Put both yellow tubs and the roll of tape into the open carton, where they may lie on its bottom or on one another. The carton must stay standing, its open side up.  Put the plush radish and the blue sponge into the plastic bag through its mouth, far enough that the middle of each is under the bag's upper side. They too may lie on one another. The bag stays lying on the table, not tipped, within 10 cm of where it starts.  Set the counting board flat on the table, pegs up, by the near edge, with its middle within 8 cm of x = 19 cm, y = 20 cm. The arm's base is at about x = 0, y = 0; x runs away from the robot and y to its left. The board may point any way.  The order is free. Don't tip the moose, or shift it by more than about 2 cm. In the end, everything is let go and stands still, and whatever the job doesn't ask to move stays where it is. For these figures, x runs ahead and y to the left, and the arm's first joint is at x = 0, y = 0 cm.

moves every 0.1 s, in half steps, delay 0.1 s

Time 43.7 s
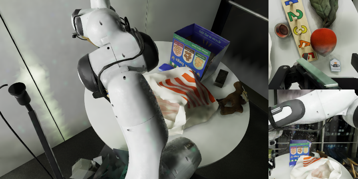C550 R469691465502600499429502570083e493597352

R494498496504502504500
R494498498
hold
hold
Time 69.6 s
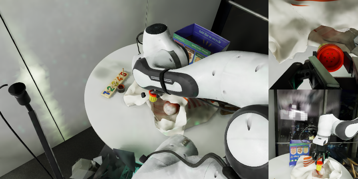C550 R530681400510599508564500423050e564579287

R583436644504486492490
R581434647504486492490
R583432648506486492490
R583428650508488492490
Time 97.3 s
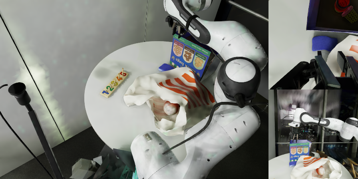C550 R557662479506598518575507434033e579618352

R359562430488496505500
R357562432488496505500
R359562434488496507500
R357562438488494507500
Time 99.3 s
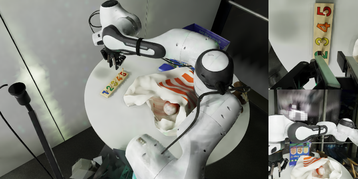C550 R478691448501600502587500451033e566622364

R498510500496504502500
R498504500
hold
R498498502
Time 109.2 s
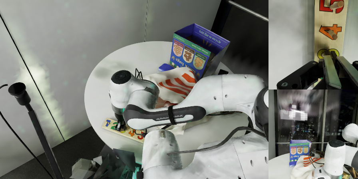C550 R494719372500600500464500407008e595613321

R500502494
hold
hold
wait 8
R500500496500500500525
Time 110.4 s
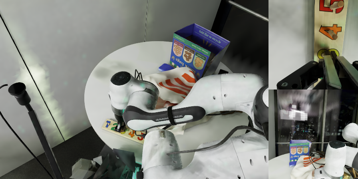C550 R493719372500600500464500407008e594612321

R500500498500500500525
R502500498500500500525
R502500506500500500517
R504498510502500500508
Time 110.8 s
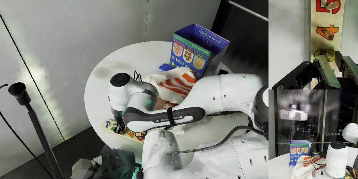C550 R493719370500600500465500406029e594612321

R505498512
R504498510
R502498508
R500498506
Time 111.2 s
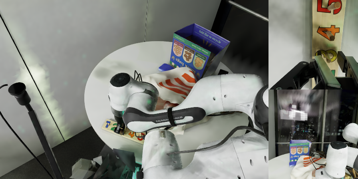C550 R493719371500600500465500406034e595612321

R500498506
R500498504
hold
R498476500500500500540
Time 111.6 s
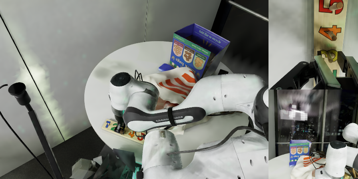C550 R494719371500600500464500407034e595612321

R498452500498500500540
R500412504498500500540
R504382504496498500540
R511366518496496500534
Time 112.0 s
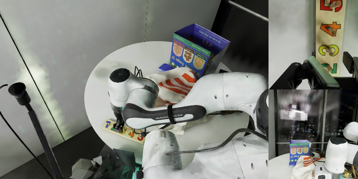C550 R493713373500600502463502407057e595611319

R515362529496496502525
R515384529494496502517
R513404523494496502508
R508440506492496502500
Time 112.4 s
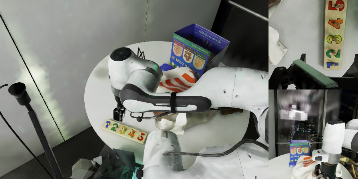C550 R495694379500600503463503407087e596611314

R504466494492496500500
R501484484492494500500
R499490480492494500500
R499490480492494500500
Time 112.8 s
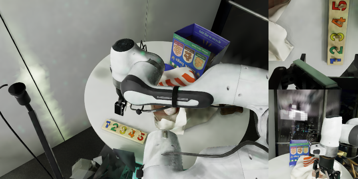C550 R496690382500600503462503407087e596612313

R497490480492494500500
R497490486496496500500
R498492492
R498494496
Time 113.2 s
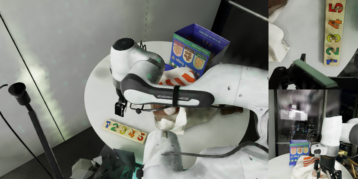C550 R496689379500600501464500407087e596612313

hold
hold
hold
hold
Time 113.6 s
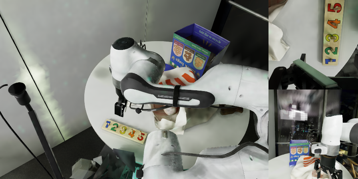C550 R496688379500600500465500407087e597613314

hold
R504500504e498494500
R513498511498502498500e492486496
R527496523498506494500e486470493
R546490538496510490500e473450485
R564486553493514486500e459426480
R585482566493516480500e441402473
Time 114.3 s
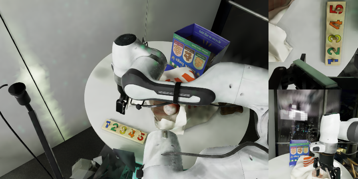C550 R498686382500600499462499407087e596611313

R602474578493520476500e423382469
R612466585493522472500e403368470
R620456591493524470500e381360473
R626444596495526468500e359354478
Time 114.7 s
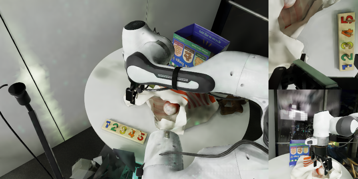C550 R511682392506600494453497412087e589601309

R627434602496526466500e335356487
R625424607498526464500e314362498
R619418609498524462500e294372515
R611414613500522460500e279388532
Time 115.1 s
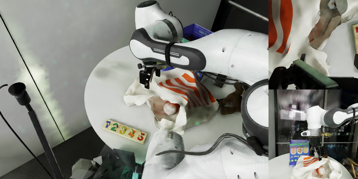C550 R528671405514599490442500418087e573585307

R601412620500520460500e266408549
R590416624502516458500e257432567
R576424629502512458500e256458585
R564436635502508458500e258486603
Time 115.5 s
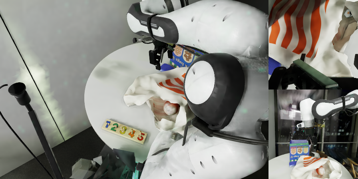C550 R540654421526596489435509424087e545573312

R550454642500504458500e267516621
R543476646498500458500e280544636
R535500651496494458500e298572647
R529522653494490458500e319596652
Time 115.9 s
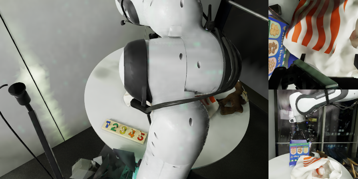C550 R541647435536593489437516424087e521573323

R527546653492486460500e343618655
R527570649490484464500e369634654
R526592643486482467500e395646649
R530610635485480469500e420654642
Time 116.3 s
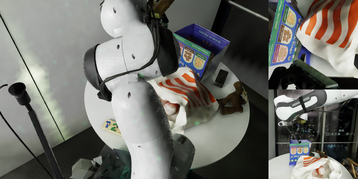C550 R538651453548587489445520419087e501585340

R532624625483480473500e444658633
R535634613483480477500e465656620
R538636598483480481500e483648605
R542634584483482483500e496636590
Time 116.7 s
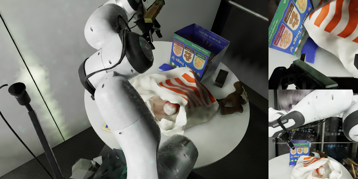C550 R535668467557581487457516411087e490603355

R543624572485484487500e507622578
R545608560487486489500e515604563
R546588548492490492500e518584551
R548564538494494494500e520562539
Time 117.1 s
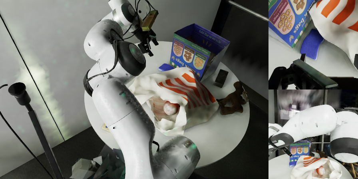C550 R534685474561578486465510407087e488617363

R547540530498496494500e521542529
R549524522
R547518518
R547516516
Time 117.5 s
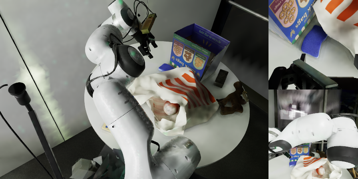C550 R534689477562577486469508405087e488622366

R549518514
R551518512
R547518512
R531514513
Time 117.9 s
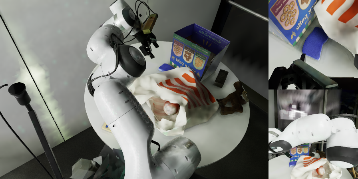C550 R537690477563577485468508406087e489623367

R512508509
R498502506
R492496502
R494496498
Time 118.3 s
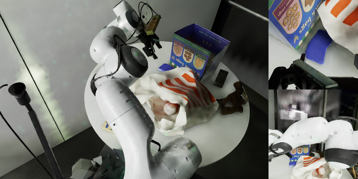C550 R541692479564576486468509406087e491625368

R498496496
R500498494
R502498494
R502498494
R502498494
R502498494
R500498494
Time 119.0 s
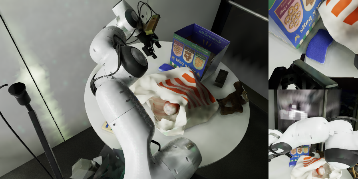C550 R540691479564576486468509406087e491625368

R514524499500504502500
R528552503
R538572508
R549588516500504504500
R551596520
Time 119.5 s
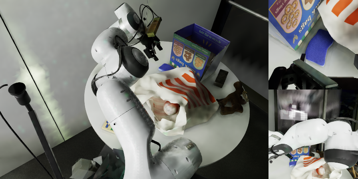C550 R543696479563576485468508406087e492626369

R547594522500504504500
R535588524502504504500
R525576527502504504500
R515566527504502504500
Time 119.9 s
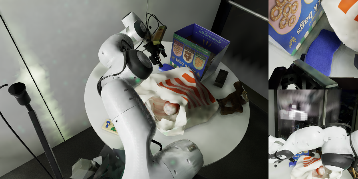C550 R551709479563575482467506406087e496632373

R511556526504502504500
R505540522504502504500
R503536520504502504500
R501534520504502506500
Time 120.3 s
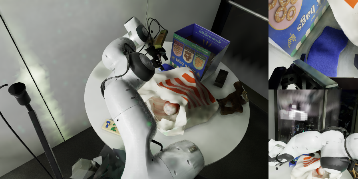C550 R554715480563575482467505406087e498637375

R501536518504502506500
R503536518504502506500
R503536518504502504500
R503536518504504504500
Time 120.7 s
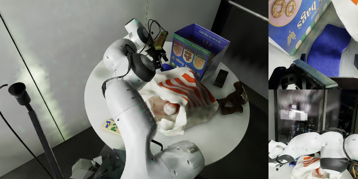C550 R554718480563576482467505406087e499638375

R503536518506504504500
R501530516504502504500
R501524514504502504500
R497520514504502504500
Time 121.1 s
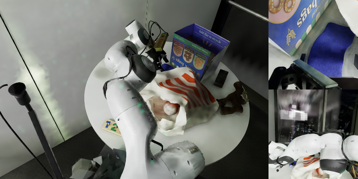C550 R555720481563575482466505406087e500640376

R497518514504502506500
R497518514504502506500
R499518514504502504500
R501514512
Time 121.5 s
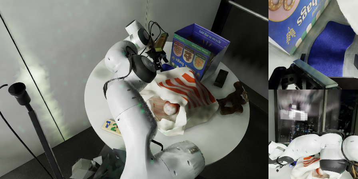C550 R555721481562576482466506406087e500640376

R500512510
R500506506
hold
hold
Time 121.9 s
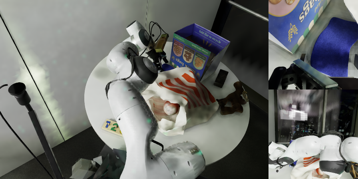C550 R555723483562577483466507406087e501642376

R498496498
R500496496
R500496494
R502496494
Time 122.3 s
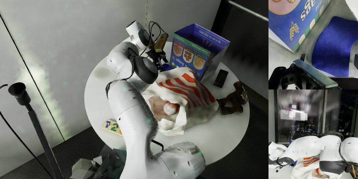C550 R554723483562577484466507406087e502643377

R502496494
R502496494
R502498494
R502498494498502500460
R502498494498502500460
R502496496500502500460
R500496498500500500460
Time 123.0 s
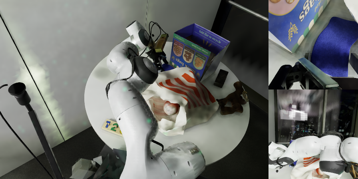C550 R555723483562577483466507406071e502643377

R500498498500500500460
R498498498500500502460
R498500498500500502460
R498500498500500502460
